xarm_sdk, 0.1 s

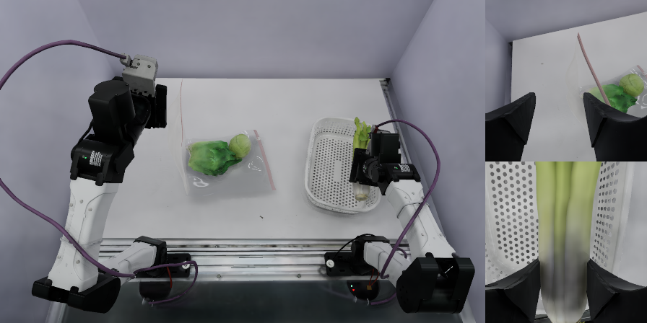R 238 -322 128, 57 -12 -82, -20 -98 1, 45. L 296 264 412, 95 -8 -30, -12 -98 -14, 55. Camera -196 51 972, 50 -1 -86, -1 -100 0
right.set_servo_cartesian([237.8, -322.0, 128.0, 179.4, -35.3, -10.9])
right.set_gripper_position(455)
left.set_servo_cartesian([296.4, 264.4, 412.3, -155.6, -70.9, -30.4])
left.set_gripper_position(560)

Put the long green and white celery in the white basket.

right.set_servo_cartesian([245.6, -321.3, 93.4, 180.0, -35.3, -10.8])
right.set_gripper_position(4)
left.set_gripper_position(568)
